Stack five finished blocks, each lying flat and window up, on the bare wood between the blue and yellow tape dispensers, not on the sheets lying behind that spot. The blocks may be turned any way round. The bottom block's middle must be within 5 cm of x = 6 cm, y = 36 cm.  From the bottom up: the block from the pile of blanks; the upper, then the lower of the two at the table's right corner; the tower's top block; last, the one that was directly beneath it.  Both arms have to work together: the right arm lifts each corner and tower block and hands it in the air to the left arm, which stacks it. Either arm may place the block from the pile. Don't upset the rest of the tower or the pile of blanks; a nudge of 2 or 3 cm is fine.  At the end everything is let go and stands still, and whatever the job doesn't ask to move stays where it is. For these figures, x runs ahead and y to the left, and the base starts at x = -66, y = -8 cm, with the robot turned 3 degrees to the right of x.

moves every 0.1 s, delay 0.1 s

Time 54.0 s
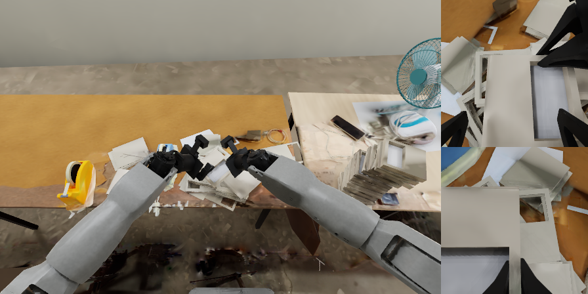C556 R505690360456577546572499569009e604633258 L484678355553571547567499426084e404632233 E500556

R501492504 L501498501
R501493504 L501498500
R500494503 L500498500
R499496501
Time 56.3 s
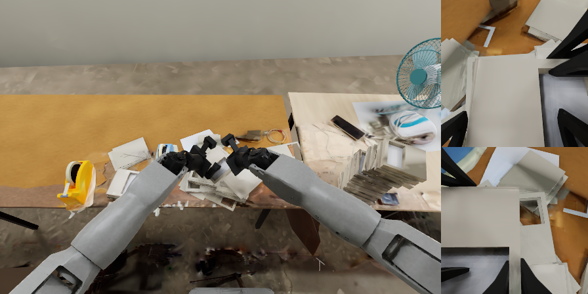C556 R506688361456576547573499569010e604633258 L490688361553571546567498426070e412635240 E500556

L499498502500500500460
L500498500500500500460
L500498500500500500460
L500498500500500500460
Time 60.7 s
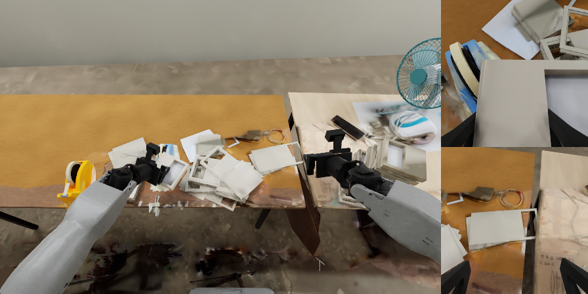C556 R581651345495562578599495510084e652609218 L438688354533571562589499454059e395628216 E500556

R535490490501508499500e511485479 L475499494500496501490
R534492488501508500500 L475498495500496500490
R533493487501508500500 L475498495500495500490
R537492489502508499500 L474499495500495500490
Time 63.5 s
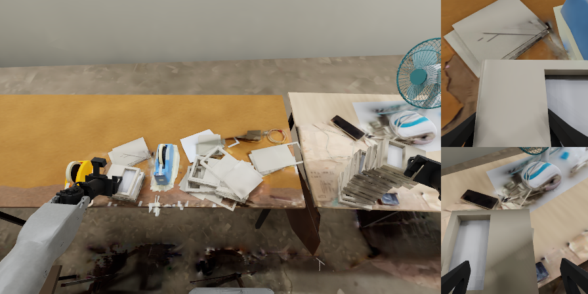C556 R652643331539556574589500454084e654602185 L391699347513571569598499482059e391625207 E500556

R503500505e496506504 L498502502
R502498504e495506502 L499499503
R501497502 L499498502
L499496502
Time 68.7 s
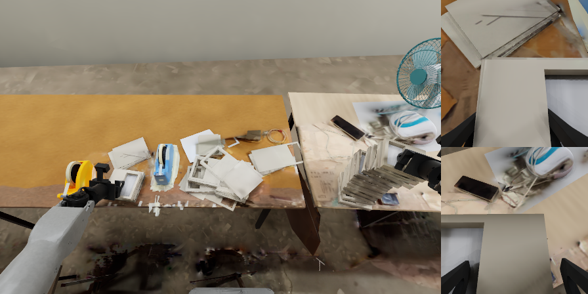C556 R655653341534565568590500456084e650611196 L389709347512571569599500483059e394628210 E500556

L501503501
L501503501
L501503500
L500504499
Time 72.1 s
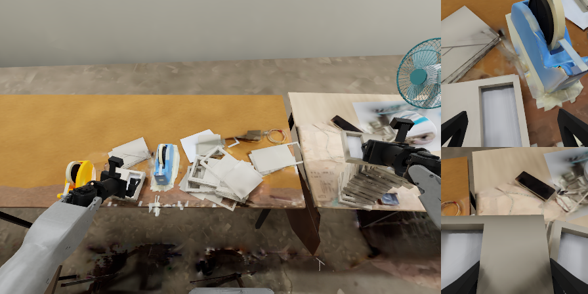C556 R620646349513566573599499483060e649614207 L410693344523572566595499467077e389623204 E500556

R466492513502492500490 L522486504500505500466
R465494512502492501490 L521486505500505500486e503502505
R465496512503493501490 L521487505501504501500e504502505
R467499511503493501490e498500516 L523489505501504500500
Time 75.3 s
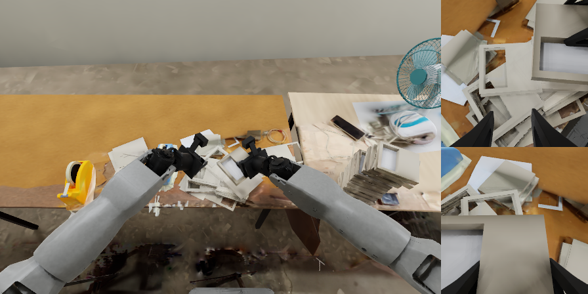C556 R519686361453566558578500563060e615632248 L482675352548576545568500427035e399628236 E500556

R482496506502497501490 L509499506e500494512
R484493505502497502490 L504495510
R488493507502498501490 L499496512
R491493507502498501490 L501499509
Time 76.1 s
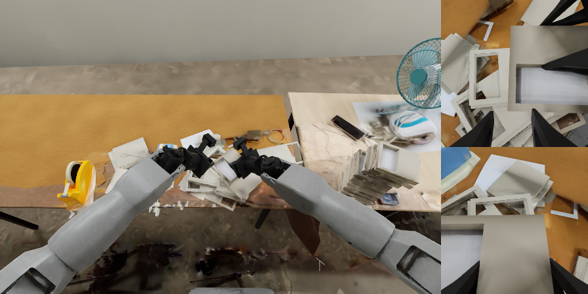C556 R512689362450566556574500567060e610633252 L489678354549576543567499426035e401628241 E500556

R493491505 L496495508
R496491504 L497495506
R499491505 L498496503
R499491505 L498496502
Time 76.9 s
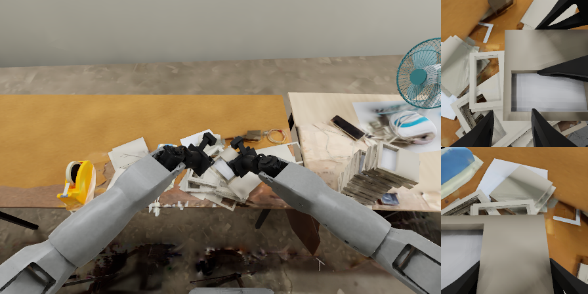C556 R510688363449565556573499568060e609633253 L488678356549576543567499425035e401627243 E500556

R499497501 L500497500
R500497501 L500498500
R500498500
L500498500
L500498500
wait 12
L503503505
L505507509
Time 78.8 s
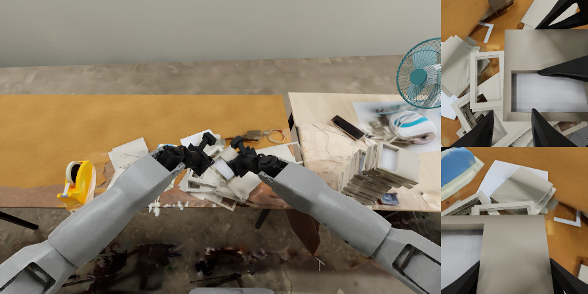C556 R510688363449565556573499568060e609633253 L488678356549576543567499426035e402627243 E500556

L508510514501499500500
L512510511
L510508508
L507506506e504497509
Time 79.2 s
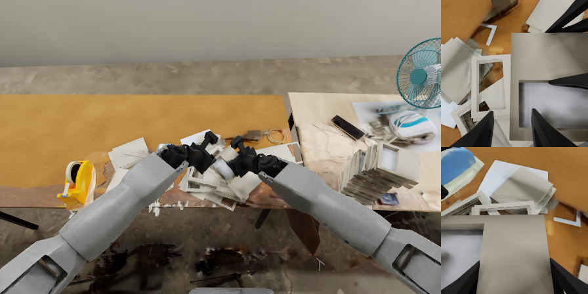C556 R510688363449565556573499568060e609633253 L491683361549575544567499426035e405628246 E500556

L506505506e502496509
L503503507
L502503506
L503501504
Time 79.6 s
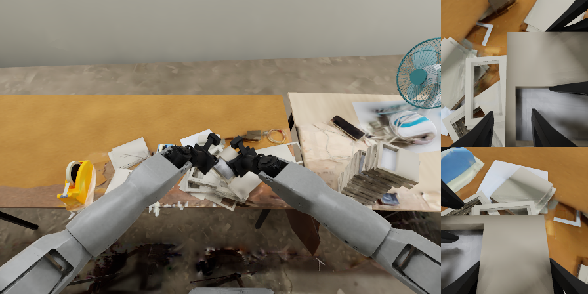C556 R510688363449565556573499568060e609633253 L492686362549576543567499426035e406628248 E500556

L505502503
L505503504
L505503503
L504501502501500500464
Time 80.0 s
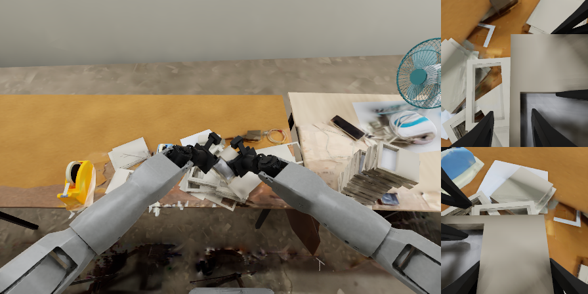C556 R510688363449565556573499568060e609633253 L493688363549575544567499426035e407628249 E500556

L502499501501500500464e498496503
L501499501500500500480e498495503
R499498500 L500498501500500501491
R499498500 L500498501500500500491
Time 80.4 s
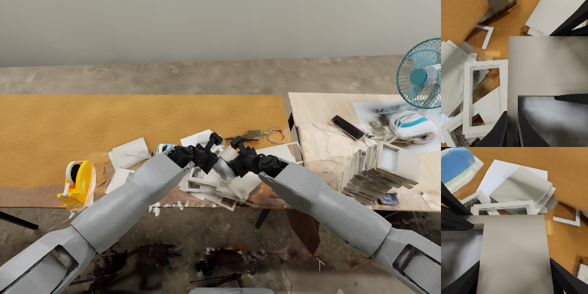C556 R510688363449565556573499568060e609633252 L494688363550575544567499426009e407628250 E500556

R499498500 L500498501500500500491
R499498500
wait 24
R500498500499500501526
R500498500499500501526
R500499500500500500523
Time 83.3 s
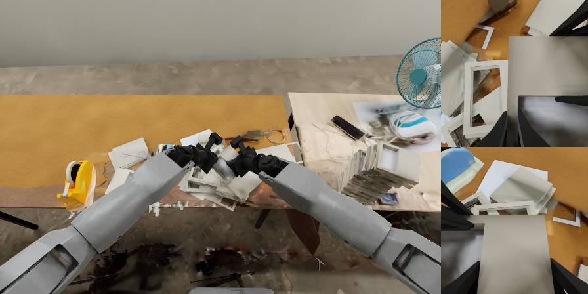C556 R509688363448565556573500568071e609633253 L493688364549575544567499426009e407628250 E500556

R503500502501501499506 L503497498
R504500502 L503497499
R503500501 L502497499
R502500500 L502497499
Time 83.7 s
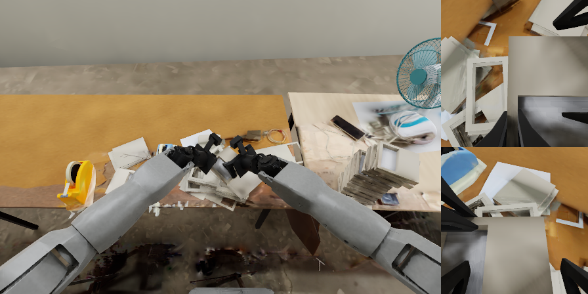C556 R509687363448565556573500568085e609633253 L492689364548576544568500426009e407628250 E500556

R504492498 L501497499
R505485496 L501498500
R511475494500501500500
R519472493500503499500
R528479490500505499500 L492498498500499500491
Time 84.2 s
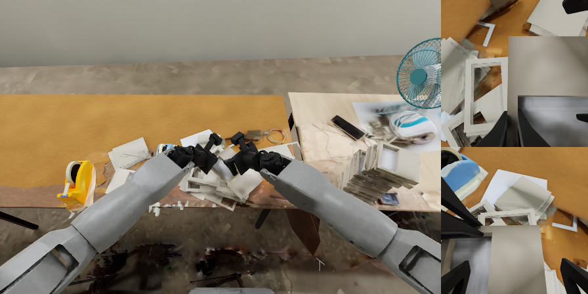C556 R510679362448564557574500567085e612632251 L493689363548576544567499426009e407628250 E500556

R533487489500507500500 L484498497500497500491
R536493488500508500500 L475499495501496500491
R537495487500508499500 L469502493500495501491
R536493487500508499500 L469504490499495501491e481491486
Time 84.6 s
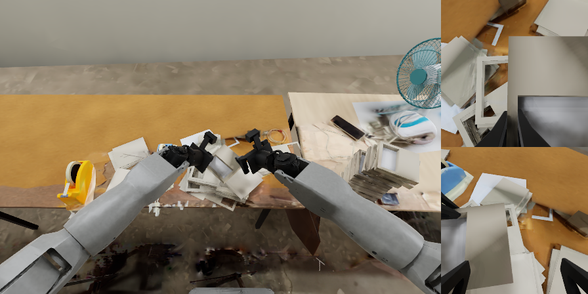C556 R524672359455563564581499558085e620631243 L485687363547575547571500429009e403627247 E500556

R535492488500508499500 L471502491499495501491e482491487
R535492489500508500500 L471500492500496501491
R535493488500508500500 L471498494501495501491
R536493488501508499500 L471499493500495500491
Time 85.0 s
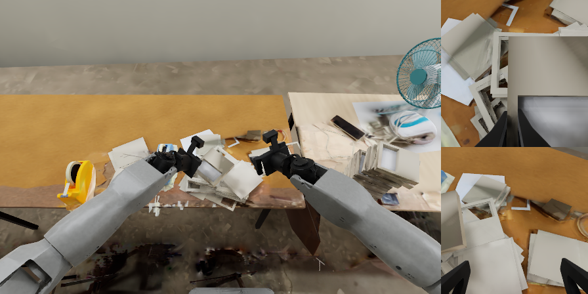C556 R536668356462562569587498549085e626630236 L476688360544575549575499434009e398625242 E500556

R535492488501508500500 L471501492500495500491
R535492489500508500500e513494475 L471503490499495501491
R535492489500508500500e511494475 L472502490499495501491
R534492488500508500500 L472500491500496500491
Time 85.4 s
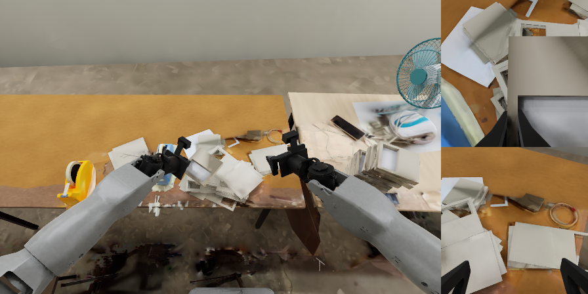C556 R553663354472560575593497536085e633627226 L464688358540575552580499440009e392622236 E500556

R533493486500508500500 L471500492500496500491
R534492488500508499500 L469501492500495501491
R534491489500508499500 L470501492500495501491
R534491489501508500500 L473501491500495501491
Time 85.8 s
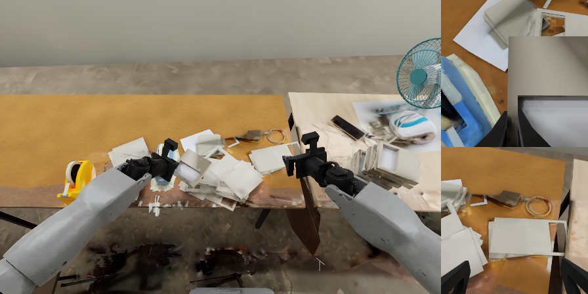C556 R566659350481559578597497525085e637625218 L452687356537575555584500445009e387619231 E500556

R534491489501508500500 L472501491499495501491
R534493488500508500500e508492478 L472501491499495500491
R533492489500508500500e506493478 L471500492500495500491
R532493488500509500500 L470500492500495501491
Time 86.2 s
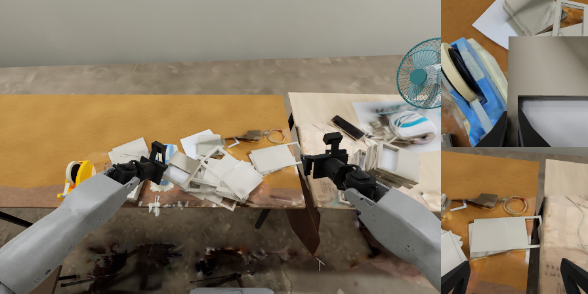C556 R579655348490557581599497514085e641622211 L443687354534575557587499450009e383617227 E500556

R531494487500508500500 L471501491500496501491
R532493488500508500500 L472500491500496501491
R535492489501508499500 L471500492500495501491
R533492488501508500500 L471500492500495501491e494493486
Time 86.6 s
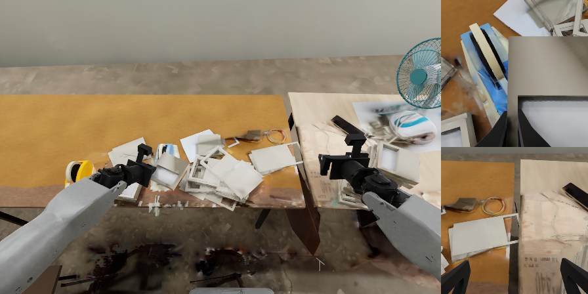C556 R592651344500556583600498501085e644619204 L432687351529575559590499456009e380613222 E500556

R532494487500508500500 L471501492500495500491e495494486
R532495487500508500500 L472503490499495500491
R532495488500508500500e500495479 L472504489498495501491
R533495487500508500500e498496479 L471501491499495501491
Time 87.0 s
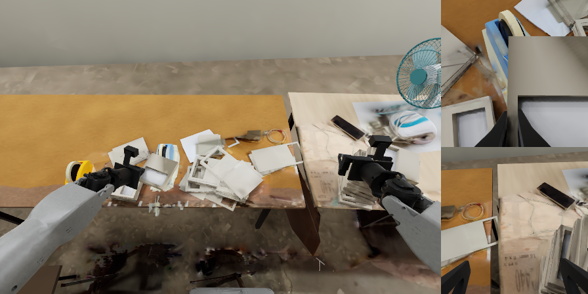C556 R608647340512554583599498488085e646615196 L420687348525575561593498463009e377610217 E500556

R532496486500508500500 L470499493500495501491
R530499485500508501500 L469500492500495501491
R532498486500508501500 L469501491500495501491
R533496487500508500500 L470502491499495501491
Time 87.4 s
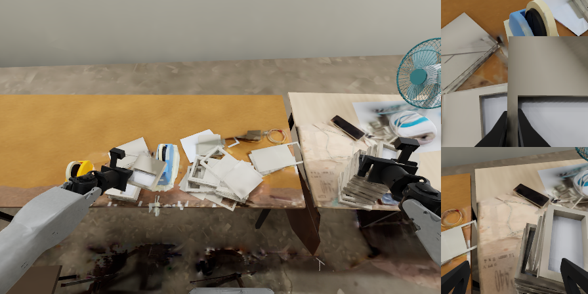C556 R620645337520553582597498478085e646614190 L410687347521575563595499469009e374607214 E500556

R532497487500508500500e489504481 L470503491499495501491
R531497487500509501500e485508481 L470502492500496501491
R531499486500509502500 L469502493500495501491
R531500486500508501500 L469506493499495501491e500498492
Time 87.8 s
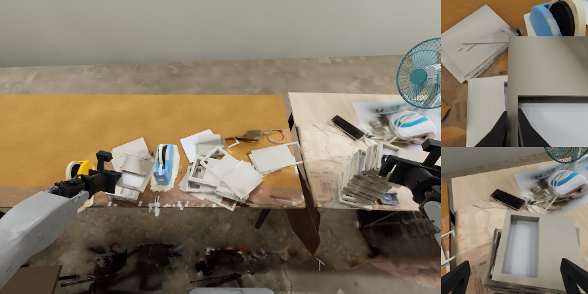C556 R635642332531552580593500464085e643615183 L398687344517575564597499476009e372604211 E500556

R532497488500508500500 L473507494499496501491e502501493
R521499492500506500500e489506492 L484507495
R515506498499504501500e488510498 L489509495499498500491
R514511501497503502500 L490508498
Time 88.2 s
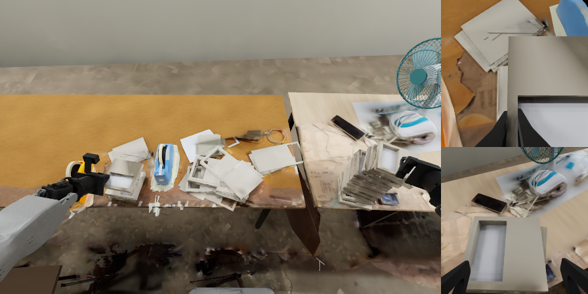C556 R644641329538551577590499457085e641616180 L389689343513576564598500480009e371603209 E500556

R516508504498503502500 L488509498500498500491
R512502505 L488507498
R508503505499501501500 L492505500
R505504505e495506507 L494505501
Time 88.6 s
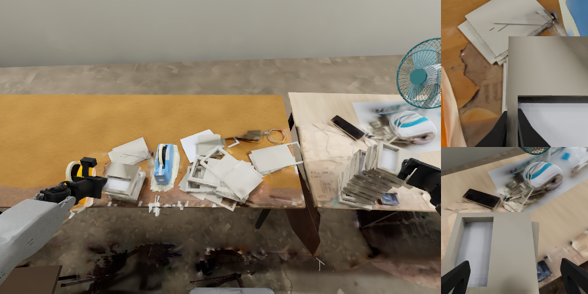C556 R649645330539554575589500454085e639618181 L385693341512576564598500483009e372605209 E500556

R504503506498500501500e494507507 L496505502
R502504506 L497505502
R502506505 L497504502
R502506504498500501500 L496504502
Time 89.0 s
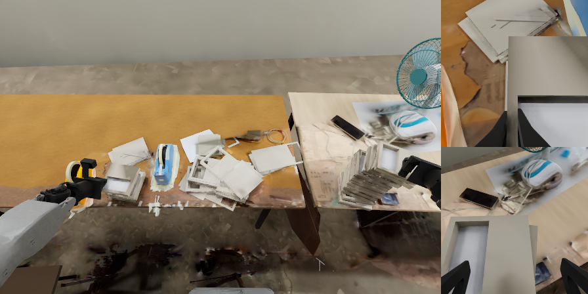C556 R651647332539556573588500453085e638620184 L384696342512576564598499482009e373606210 E500556

R501504503 L496502502
R500500503 L497500502
L499499501
hold
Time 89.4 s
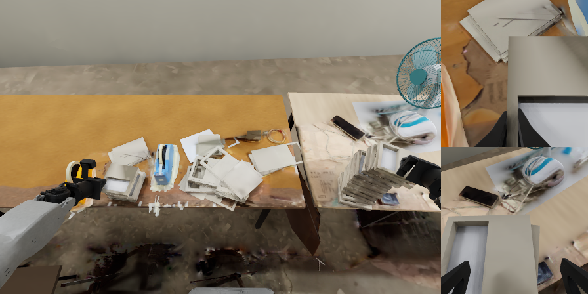C556 R651648333538557573588500453085e638621185 L382697342512576564598500483009e373606210 E500556

hold
hold
hold
hold
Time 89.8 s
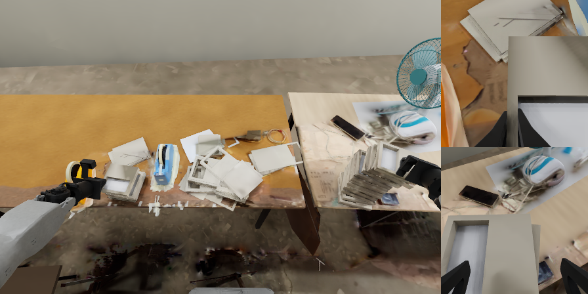C556 R651648333538557573588500453085e638621186 L383697342512576564598500482009e374607210 E500556

hold
R501501501 L500501500
R501503503499499500500 L500503500
R501503504 L501503500
R501502506499499501500 L500503500
R500502506 L500504500
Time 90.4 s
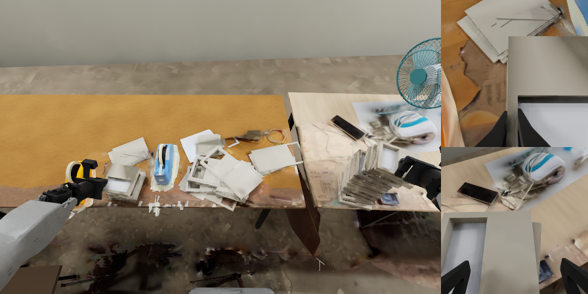C556 R652651334538558572589500454085e638621187 L383699342512576564598499482009e374608211 E500556

R500501505499499501500 L500502501
R500501505 L500502501501499500491
R501502505499499500500e497502506 L500503500
R500502505e497503506 L500503500
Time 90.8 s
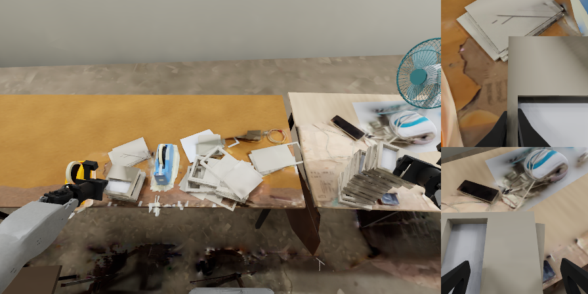C556 R652652336537560571589500454085e638622189 L383700343512575565598500482009e375609211 E500556

R501502505499499501500 L500503499
R500505504 L499503501
R501503504499500501500 L499502501
R500503504499500501500 L500503500
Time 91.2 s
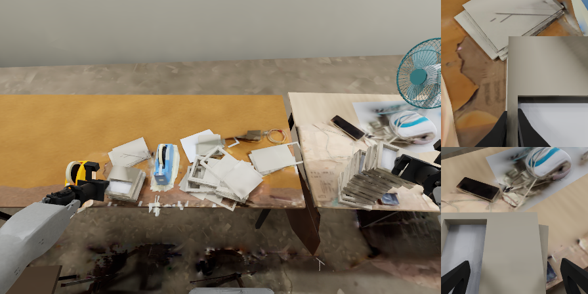C556 R652655337536562570589499455085e638622191 L383702343511575565599500483009e376610211 E500556

R501503505 L500503500
R501503504499500501500 L500502500
R501503504498499501500 L500501501
R501502504 L500501500
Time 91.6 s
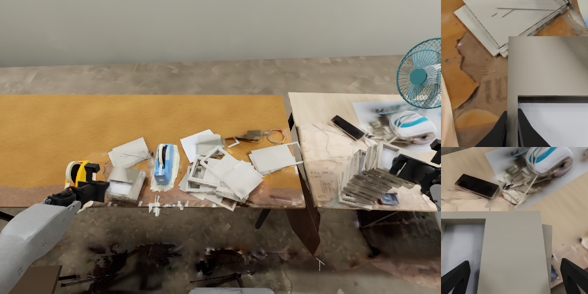C556 R653657339535563569589500455085e638623192 L383704342511576565599500483009e377611212 E500556

R502502504 L500501500
R502503504499500501500 L500502500
R501503504 L500502500
R500500500 L500500500
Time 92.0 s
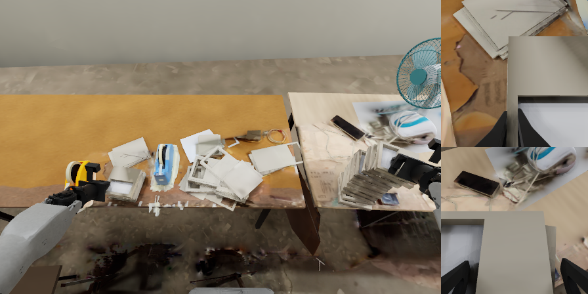C556 R653658340534564568589500455085e638623194 L383704343511575565599500483009e377611212 E500556

R500500500 L500500500
hold
hold
hold
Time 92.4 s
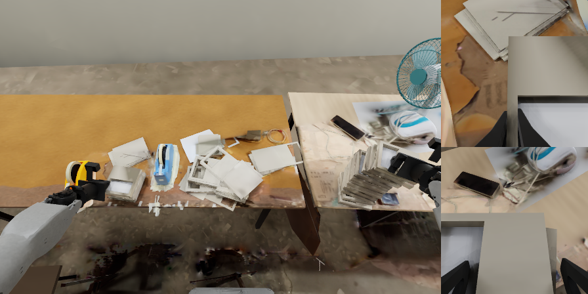C556 R653658340534564568589500455085e638623195 L383704344511575565599500483009e377612212 E500556

L501502499
L501503499
L501505498
L501506497
L500500500
L500500500500500500491
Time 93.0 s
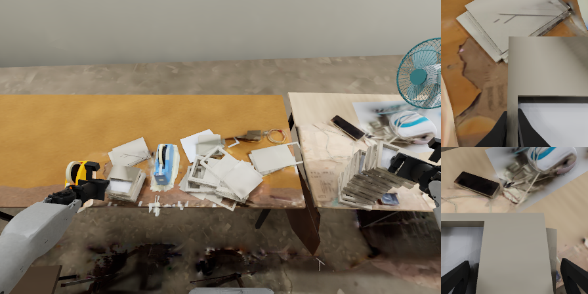C556 R653658340534564568589500455085e638623195 L382704345511574566599500483009e378612213 E500556

hold
hold
L501501498
L501501498
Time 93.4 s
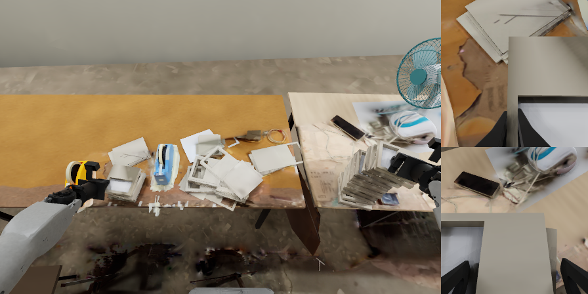C556 R653658341534564569589500455085e638623195 L382704345511574566599500483009e378612213 E500556

R500499500500500500460 L501501498500500500527
R500499500500500500460 L501500499500500500527
R503498499500501499460 L500499499500500500521
R501498499500501500460 L498497501
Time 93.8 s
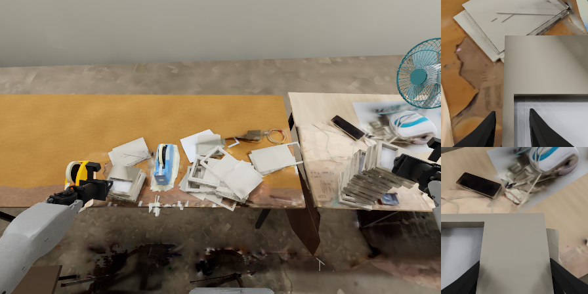C556 R653658341533564569590501456060e638623195 L383705344512574566599500483034e378612213 E500556

R501499499500501500460 L498497501
R501498499500500500460 L498497501
R502498499 L498498500
R502491499 L498491498
R501484499 L498485495
